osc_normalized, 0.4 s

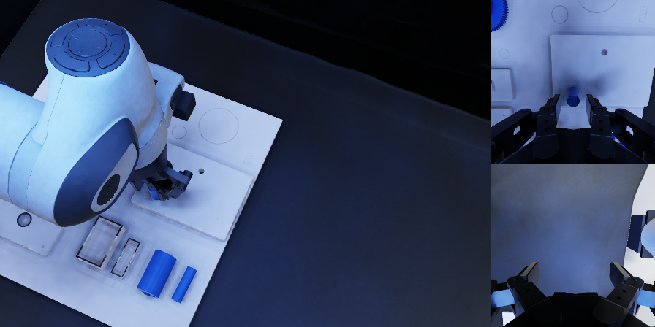R 322 -254 298, -3 0 -100, -100 0 3, 85. L 412 201 66, 0 -1 -100, -6 -100 1, 32. Camera 196 -13 787, 37 13 -92, 33 -94 0

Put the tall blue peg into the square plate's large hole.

[0.000, 0.000, 0.000, 0.000, 0.000, 0.000, -1.00, -0.001, 0.000, -0.008, 0.000, 0.000, 0.000, 0.24]
